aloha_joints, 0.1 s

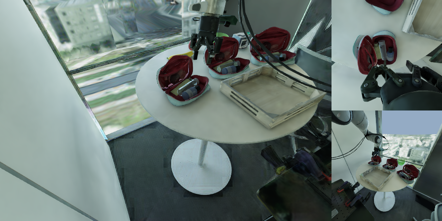R joints -10 41 24 -83 2 113 -92, 664 172 164, -17 27 -95, -97 -23 11, 73. Camera 146 562 500, 67 -26 -70, -43 -90 -8
[-0.172, 0.708, 0.424, -1.445, 0.035, 1.971, -1.598, 0.83]

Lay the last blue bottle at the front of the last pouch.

[-0.196, 0.654, 0.452, -1.454, 0.077, 1.940, -1.600, 1.00]
